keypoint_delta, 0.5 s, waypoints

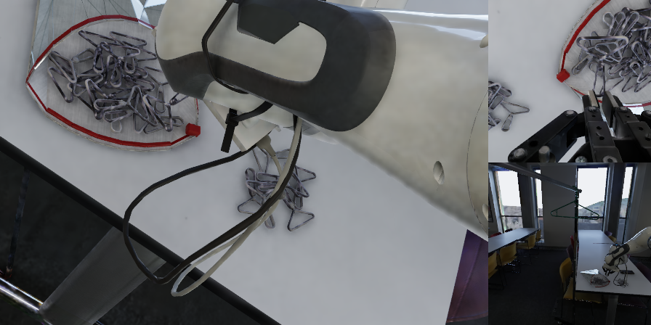R 271 608 484, 0 97 23, -76 -15 63, 12. Camera 696, 41 76 50, 88 -47 0

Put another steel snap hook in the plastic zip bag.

R436507501482493529506491518
